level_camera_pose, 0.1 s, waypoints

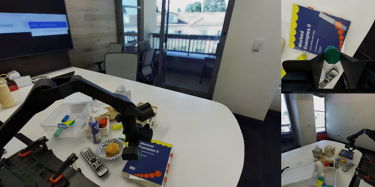R -26 514 473, 15 99 -1, -10 1 -100, 34. Camera 640, -1 43 90, 100 1 0
R493629368515599499490501400034

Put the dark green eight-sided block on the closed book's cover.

R493631368515599499490501400026
